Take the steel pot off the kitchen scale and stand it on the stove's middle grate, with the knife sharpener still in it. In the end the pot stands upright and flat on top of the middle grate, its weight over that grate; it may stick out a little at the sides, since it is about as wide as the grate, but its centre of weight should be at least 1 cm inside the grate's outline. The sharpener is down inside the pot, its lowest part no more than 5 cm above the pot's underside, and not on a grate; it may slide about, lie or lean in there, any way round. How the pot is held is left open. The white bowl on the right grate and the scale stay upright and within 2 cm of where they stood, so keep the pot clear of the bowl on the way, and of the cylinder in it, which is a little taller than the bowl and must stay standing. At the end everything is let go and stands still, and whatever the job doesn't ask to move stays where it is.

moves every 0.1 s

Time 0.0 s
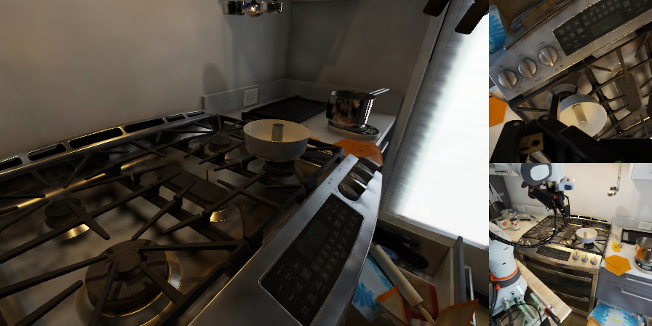C527 R569497348474596511412481457088e633424230

R502502507500499500467
R504503515501498500467
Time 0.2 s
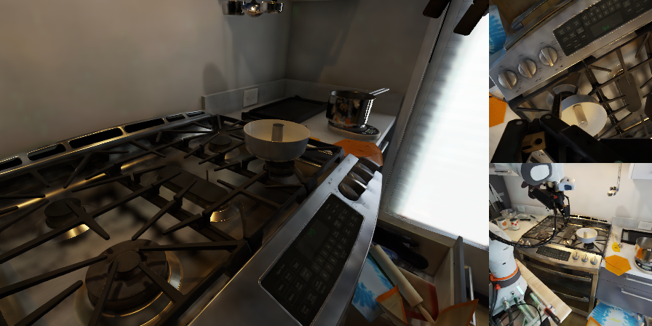C527 R569497348474596511412481457080e632424230

R507506529501497499470
R510507543502495499480
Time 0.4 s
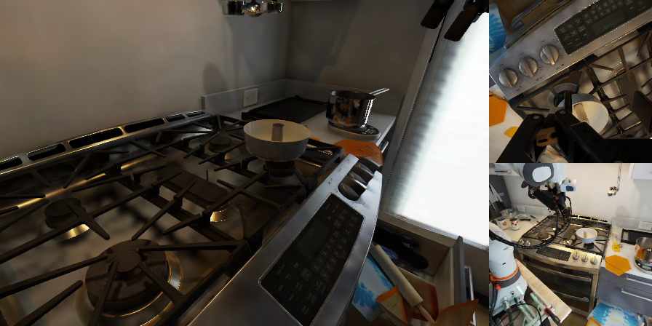C527 R570498351474596511412481457060e632423232

R514509559503492497490
R517511572503489496500
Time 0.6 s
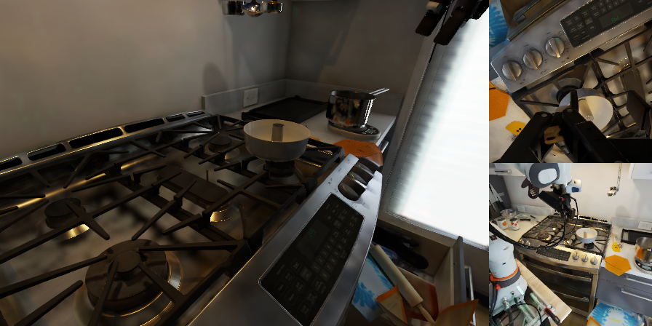C527 R572499358473596512413482454054e630420238

R518514583504486495500
R519516591504485494500
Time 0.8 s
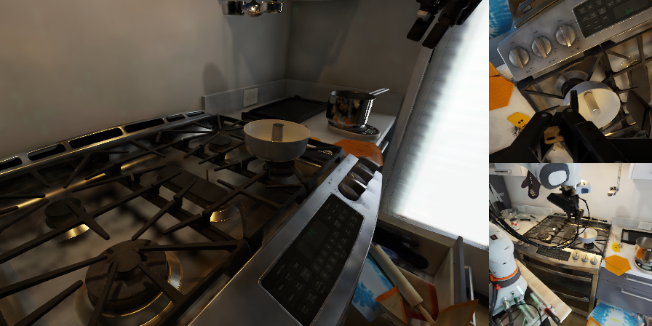C527 R575501368473596513416483448054e627416247

R520518595505483493500
R520519597505482493500
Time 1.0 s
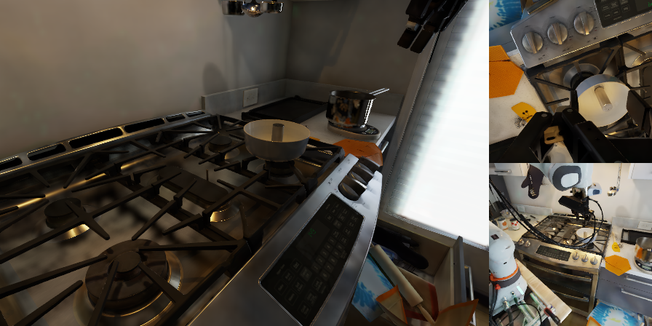C527 R578504380475596513420487441054e623412259

R519518598505482494500
R517517598506482494500
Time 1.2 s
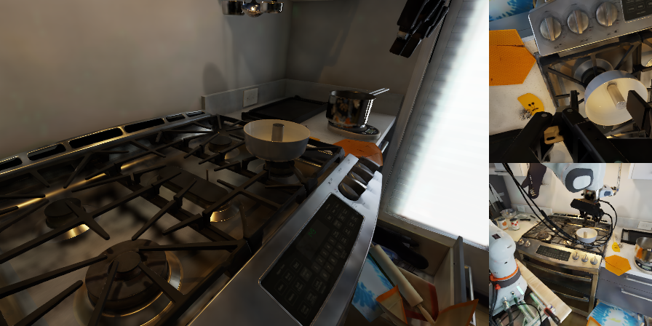C527 R581507392476596513425491435054e617411270

R517516599506481494500
R517517600507481494500
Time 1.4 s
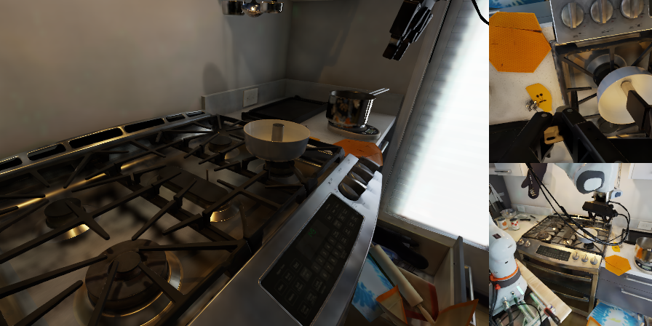C527 R584509405477596514431494428054e610412282

R517517600507481494500
R517518599506481494500
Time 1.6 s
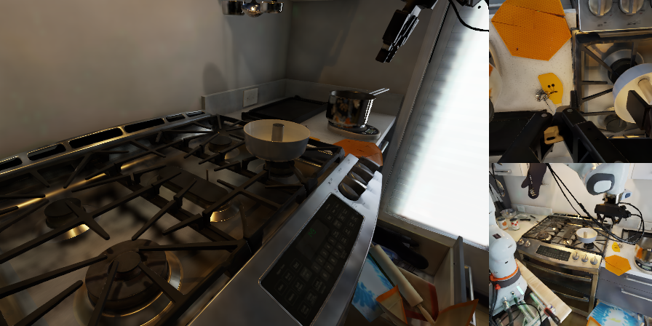C527 R587512418478596516437499422054e603414293

R518520598505482494500
R520521597505482495500
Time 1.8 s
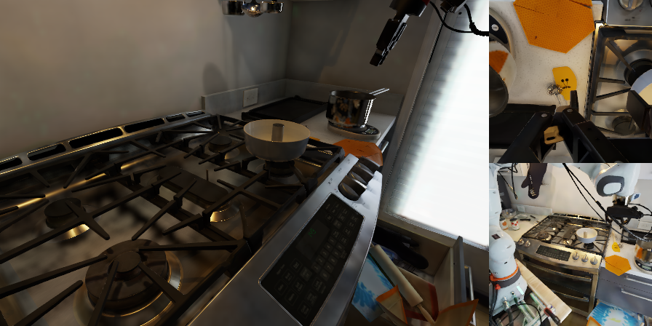C527 R589515431480596517443503418054e597419304

R520523597504483496500
R518525596504484496500
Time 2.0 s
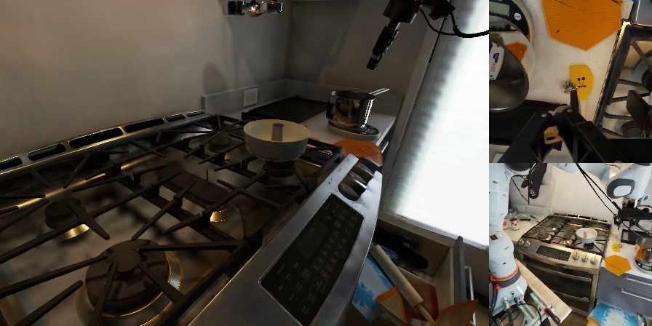C527 R593518443481597518450506414054e594427315

R515528590503487497500
R513530585503489498500
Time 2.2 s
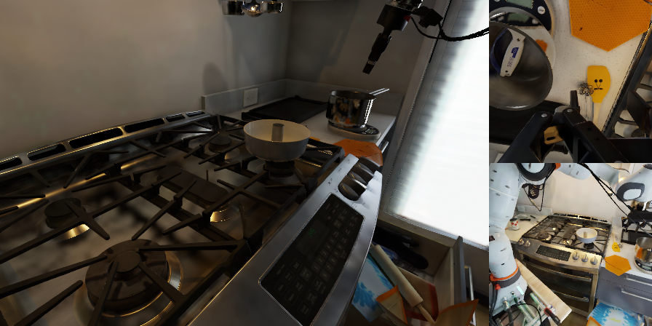C527 R596523454482597518454508411054e594435325

R509530572502492500500
R507529561501494501500
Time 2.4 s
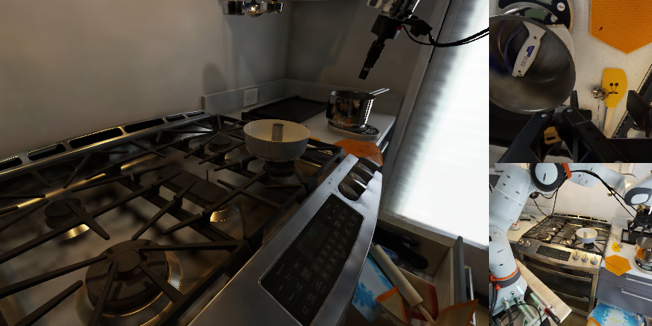C527 R598528463483597518457509410054e595445334

R503525544501496502500
R500520532501497502500
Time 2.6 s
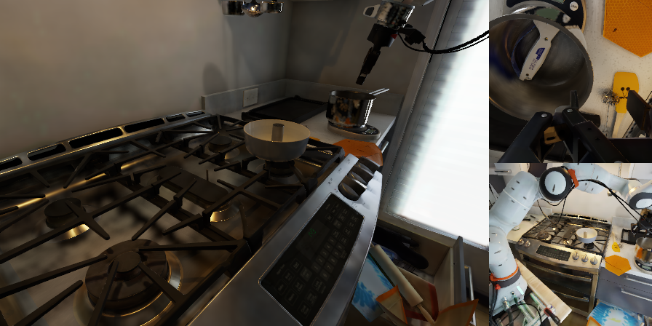C527 R599533469483597517458509410054e597452339

R497510521502497502500
R495500514502497502500
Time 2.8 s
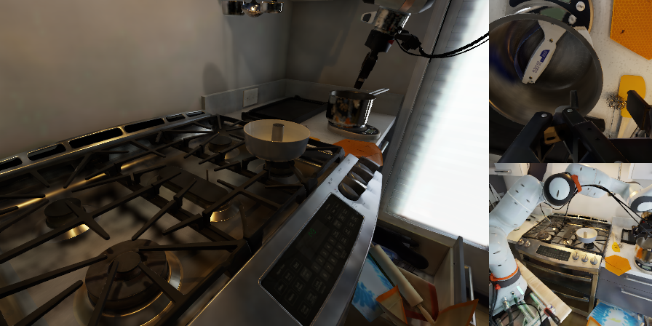C527 R599536471484597517458509410054e597456341

R495494510501498503500
R496492507501498503500
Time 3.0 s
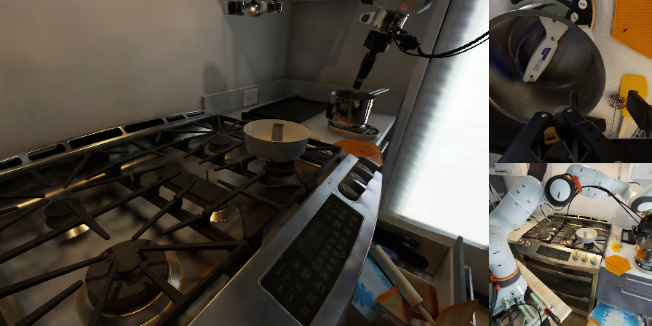C527 R599536472484597518459510409054e597457342

R497493506501499503500
R498495505501499503500
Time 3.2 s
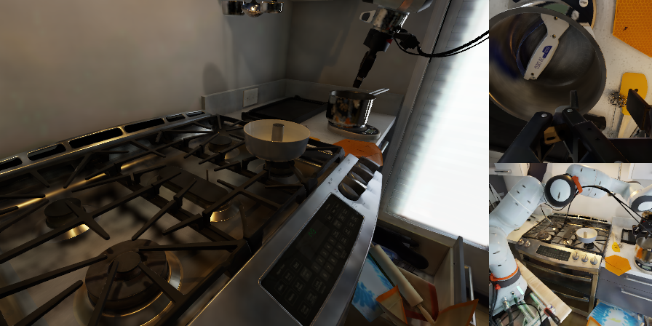C527 R599535472483597518459509409054e598457342

R498497504
R499498503
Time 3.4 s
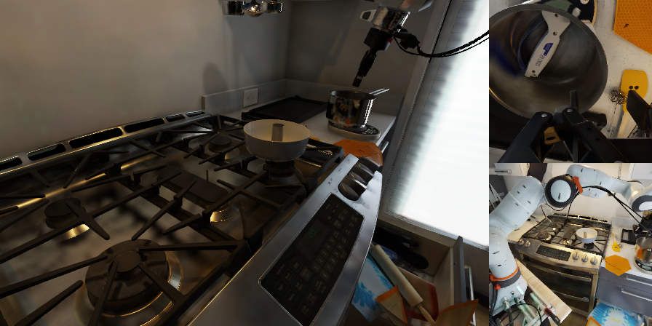C527 R598534473481597518459509409054e598457342

R499500502
hold
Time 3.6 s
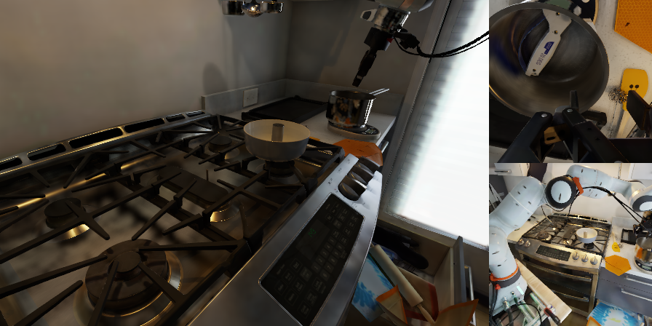C527 R598534473481596518459509409054e599458342

hold
hold
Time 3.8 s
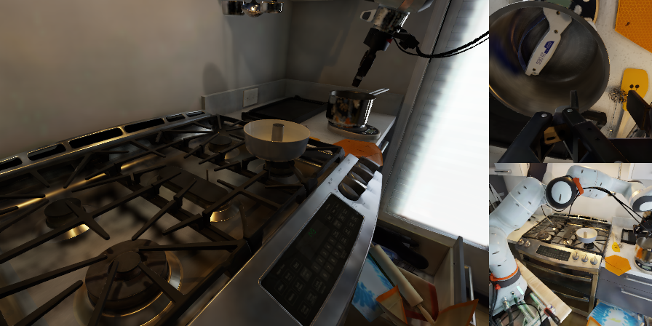C527 R598534473481596518460509409054e599458342

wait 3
R500505496
R499510493
R498520491
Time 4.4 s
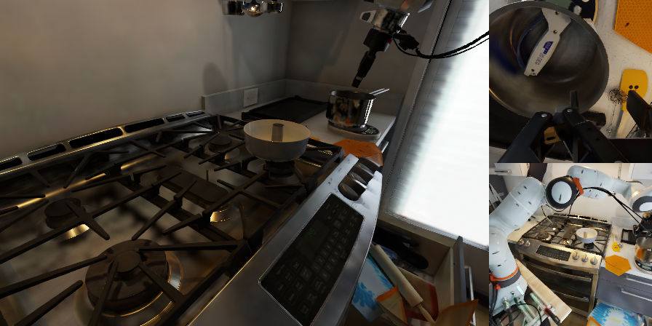C527 R598536473480596518460509409054e599458342

R496527491
R494535495
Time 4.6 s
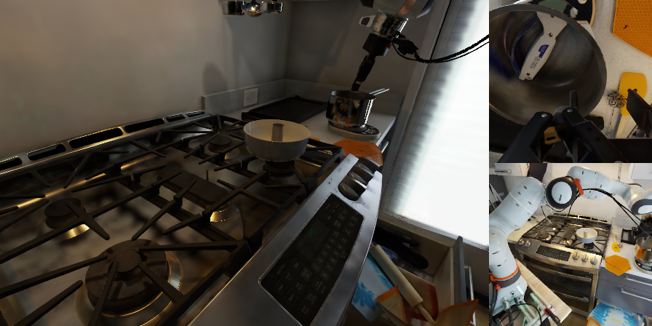C527 R598539472480596517460508409054e598459343

R492539499
R492541502
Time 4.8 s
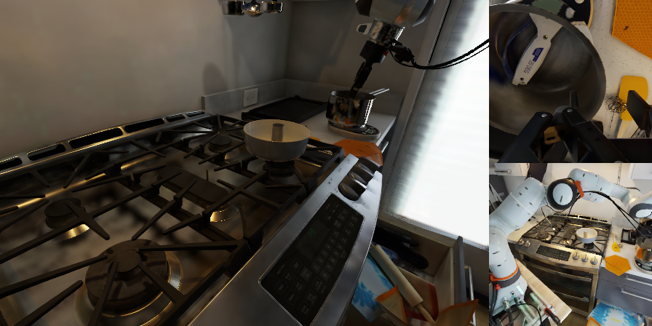C527 R596545472480596517460507409054e598460343

R493541505
R494536506
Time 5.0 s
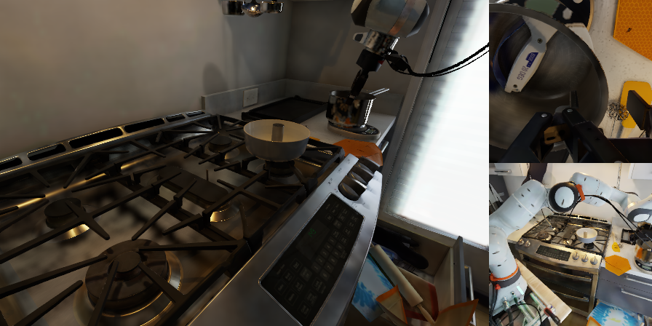C527 R595551472480597516460507409054e597463344

R495530507
R496521508
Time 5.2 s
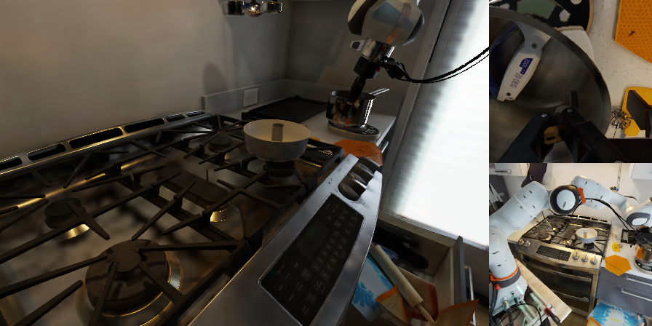C527 R594556472480597516460507409054e597465345

R497515508
R499508508
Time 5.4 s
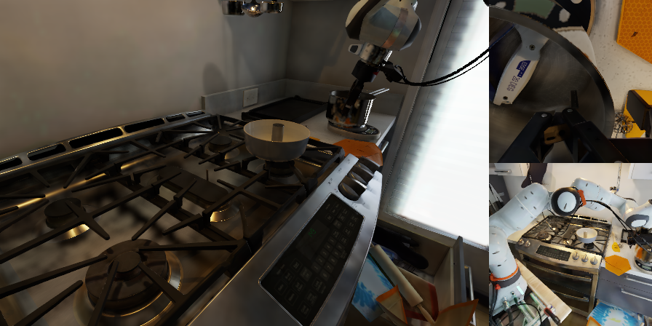C527 R594558472480597516460507409054e597467345

R500503507
R500501506502501499460
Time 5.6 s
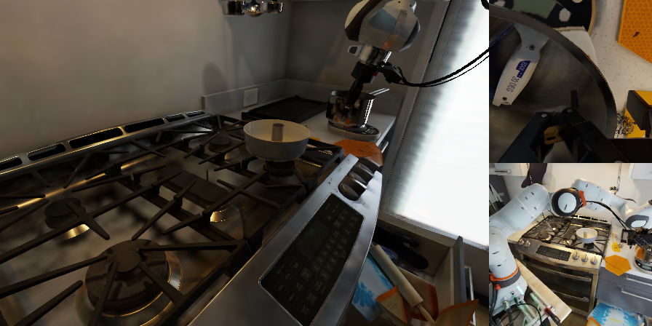C527 R594559472480597516460507409053e597467346

R501500506502501499460
R501500505502501499460
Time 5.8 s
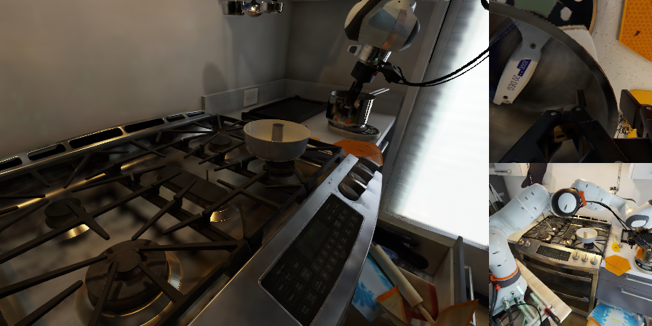C527 R594559473480597517460508409036e597467346

R501501504502501499460
R501501504502501499468
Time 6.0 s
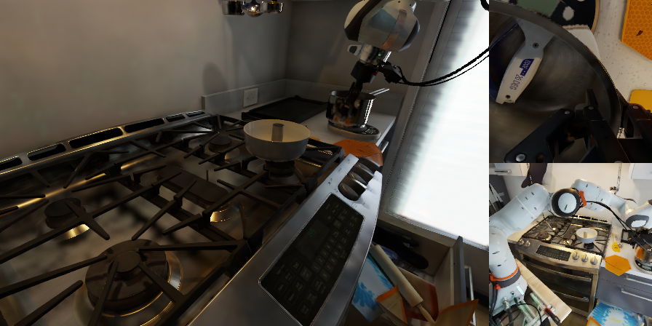C527 R594559473481597518460509409017e597468346

R500501502501501500478
R500501500500501500488
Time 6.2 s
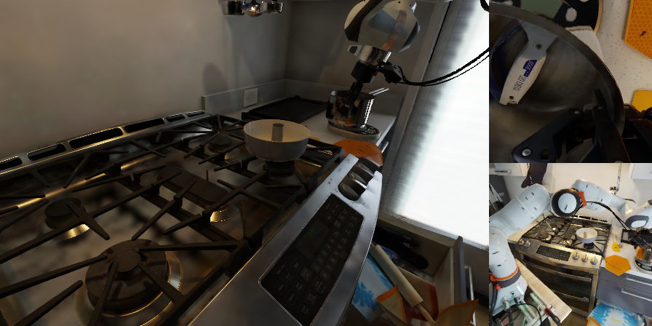C527 R594559474481596518460509409008e597468346

R499501499500500500492
R499501499500500500492
R499501499500500500492
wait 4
R499495499
R499489499
R499477499
R499466499
R499454499
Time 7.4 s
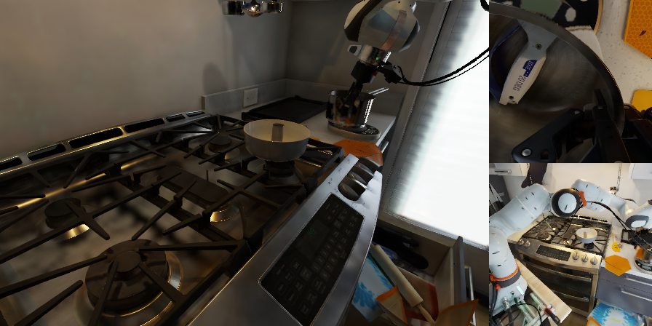C527 R594558474481596518460509409008e597467346

R499443499
R501441499
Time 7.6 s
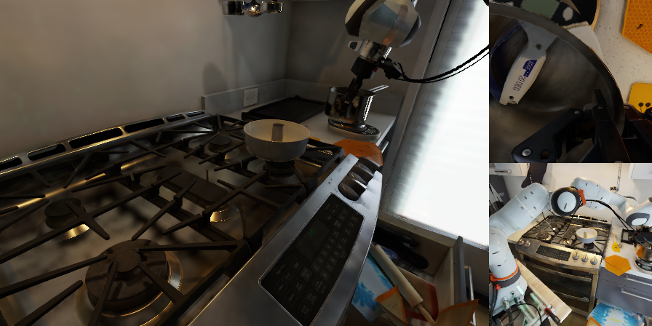C527 R593554474480596518460509409008e597466345

R503444499
R506456498
